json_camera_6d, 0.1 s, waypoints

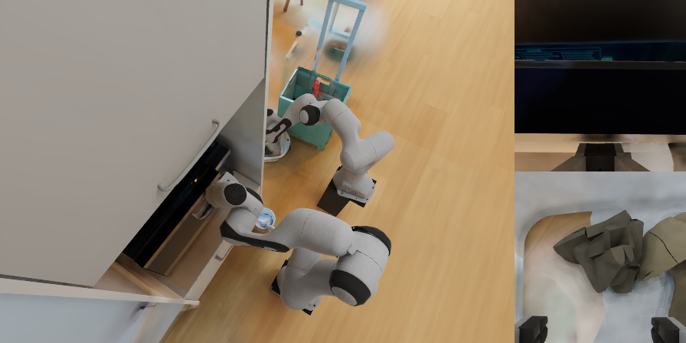R 64 -216 2008, 0 52 85, -100 -2 1, 76. L -194 94 1130, -45 9 89, 55 -76 35, 0. Camera 1789, 0 -43 -90
{"right": {"position": [0.064, -0.216, 2.008], "rotation": [-0.021, 0.852, -0.522, -1.000, -0.018, 0.011], "gripper": 0.076}, "left": {"position": [-0.194, 0.094, 1.130], "rotation": [-0.704, -0.645, -0.298, 0.546, -0.759, 0.354], "gripper": 0.000}}

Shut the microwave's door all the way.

{"right": {"position": [0.065, -0.226, 1.992], "rotation": [-0.019, 0.852, -0.523, -1.000, -0.017, 0.009], "gripper": 0.078}, "left": {"position": [-0.211, 0.084, 1.137], "rotation": [-0.699, -0.642, -0.314, 0.536, -0.761, 0.365], "gripper": 0.000}}
